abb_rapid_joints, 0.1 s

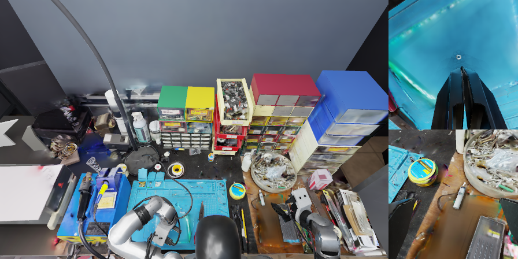R joints 12 -75 -73 -21 75 82 35, 228 -273 163, 73 34 -58, 38 -92 -7, 82. L joints -115 90 -100 -28 9 -68 -64, 167 165 37, 0 2 -100, 46 89 2, 1. Camera -74 66 935, 65 0 -76, 1 -100 0
T_ROB_R: MoveAbsJ [12.2,-74.8,-72.9,-20.6,74.6,81.7,35.3], vmax, fine, tool0;
T_ROB_R: g_MoveTo 81.8;
T_ROB_L: MoveAbsJ [-114.9,89.7,-100.4,-28.2,9.4,-67.6,-64.2], vmax, fine, tool0;
T_ROB_L: g_MoveTo 1.3;

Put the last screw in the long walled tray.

T_ROB_L: MoveAbsJ [-115.5,89.7,-100.6,-27.9,7.5,-67.8,-65.3], vmax, fine, tool0;
T_ROB_L: g_MoveTo 0.0;
